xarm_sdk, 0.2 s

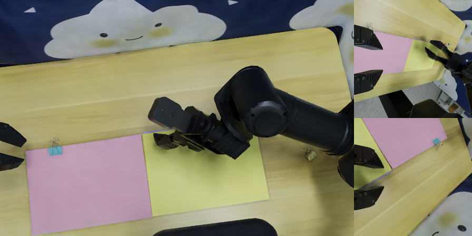R 346 32 81, 25 44 -86, 86 -50 -1, 41. L 312 339 195, -30 -71 -64, -90 -2 44, 45. Camera 156 25 1018, 22 -3 -98, -13 -99 0
right.set_servo_cartesian([345.6, 31.8, 80.5, -179.6, -30.5, 59.6])
right.set_gripper_position(324)
left.set_servo_cartesian([311.5, 338.8, 195.0, 145.5, -39.1, -65.1])
left.set_gripper_position(356)

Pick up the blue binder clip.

right.set_servo_cartesian([346.6, 1.6, 79.6, -179.5, -27.8, 54.0])
right.set_gripper_position(335)
left.set_servo_cartesian([311.3, 338.8, 194.7, 145.5, -39.1, -65.1])
left.set_gripper_position(366)
